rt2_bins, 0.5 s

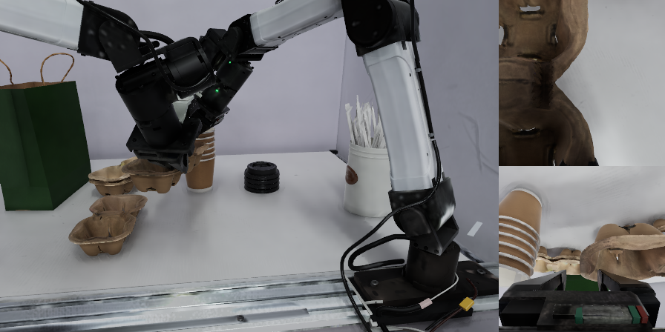R 353 -54 171, 22 57 -79, -93 36 0, 36. L 186 -44 155, 57 -21 -80, -36 -93 -1, 10. Camera -395 -84 339, 94 -13 -31, -13 -99 0

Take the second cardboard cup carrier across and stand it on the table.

0 128 128 127 128 128 128 157 128 128 128 128 128 128 243
